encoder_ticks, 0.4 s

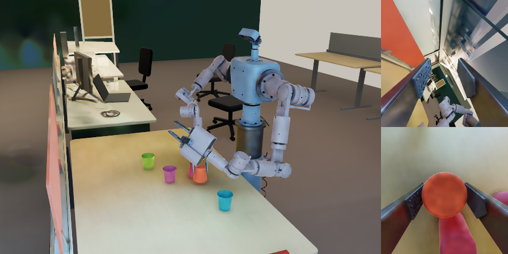R joints -40 106 25 -64 44 73 -10, 367 130 76, 10 43 -90, 97 -25 -1, 63. L joints -103 -75 82 -93 -122 57 15, 566 314 408, 54 -73 42, -50 13 86, 43. Camera 992 1674 932, -33 -88 -34, -94 35 0
1596,3249,2330,1324,2548,2881,1934,63,880,1192,2984,994,657,2691,2214,43

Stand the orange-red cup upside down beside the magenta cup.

1591,3241,2329,1319,2550,2877,1932,45,880,1192,2984,994,657,2691,2214,44
